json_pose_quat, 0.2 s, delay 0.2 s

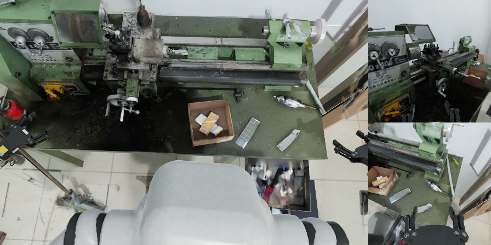R 261 -431 254, 76 30 -58, 38 -93 1, 70. L 285 484 234, 79 -57 -24, -58 -81 0, 70. Camera 61 39 971, 31 1 -95, 4 -100 0
{"right": {"position": [0.261, -0.431, 0.254], "rotation": [0.083, -0.870, -0.175, -0.453], "gripper": 0.070}, "left": {"position": [0.285, 0.484, 0.234], "rotation": [0.191, 0.750, -0.240, 0.586], "gripper": 0.070}}

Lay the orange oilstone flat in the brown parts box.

{"left": {"position": [0.344, 0.369, 0.243], "rotation": [0.251, 0.663, -0.374, 0.598]}}
